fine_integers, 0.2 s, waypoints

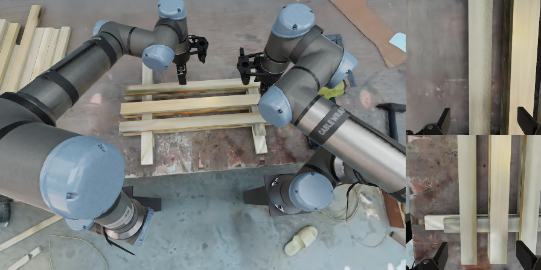R 344 -239 237, 0 0 -100, 100 0 0, 88. L 492 27 158, 0 0 -100, -100 0 0, 87. Camera -3 -24 895, 30 -1 -95, -8 -100 -1
34392,-23937,23667,22196,22199,-20,8756,49243,2695,15751,-22249,22159,76,8669

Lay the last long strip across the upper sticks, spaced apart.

34402,-23919,23656,22195,22196,-18,8715,49126,7699,19938,-22226,22181,81,8729
